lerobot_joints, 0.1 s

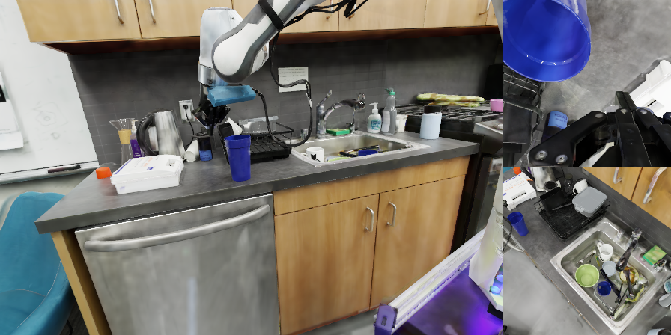R joints 12 19 12 -104 -22 147 29, 682 271 311, 42 2 -91, -15 99 -5, 2. Camera -64 558 434, 82 -47 -31, -52 -85 -8
{"j1.pos": 12.1, "j2.pos": 19.2, "j3.pos": 12.0, "j4.pos": -104.4, "j5.pos": -21.9, "j6.pos": 146.6, "j7.pos": 29.0, "grip.pos": 2}

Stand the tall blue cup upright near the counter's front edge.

{"j1.pos": 9.1, "j2.pos": 10.2, "j3.pos": 13.0, "j4.pos": -114.5, "j5.pos": -17.7, "j6.pos": 148.2, "j7.pos": 24.8, "grip.pos": 48}
